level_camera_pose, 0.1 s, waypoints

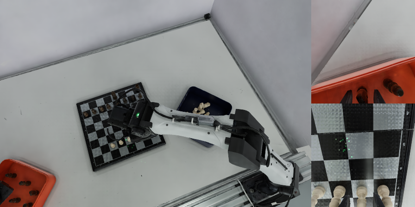R -43 723 186, -4 99 12, 95 0 31, 29. L -528 724 -5, -44 82 35, 62 -1 79, 26. Camera 771, 0 92 39, 100 0 0
R489681296496599512595500531029 L368681249456582535562499579026

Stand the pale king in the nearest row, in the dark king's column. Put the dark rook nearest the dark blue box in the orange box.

R489678296496599512595500531030 L368679249456583535561500579027
